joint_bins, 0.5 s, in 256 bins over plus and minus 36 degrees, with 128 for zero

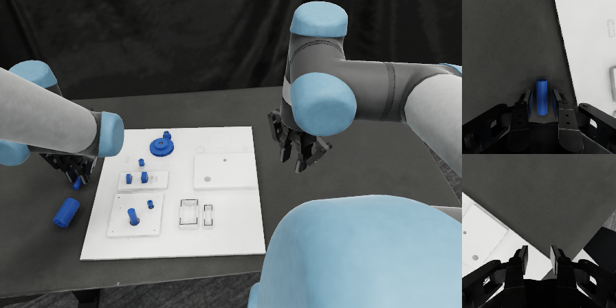R joints -193 -110 133 -113 -90 43, 340 -191 178, 0 0 -100, -83 -56 0, 30. L joints -192 -72 124 -142 -90 8, 491 278 26, 0 -1 -100, -35 -94 1, 26. Camera -130 2 726, 67 -10 -74, -15 -99 0

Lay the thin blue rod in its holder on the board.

128 128 128 128 128 128 91 127 128 128 128 129 127 0
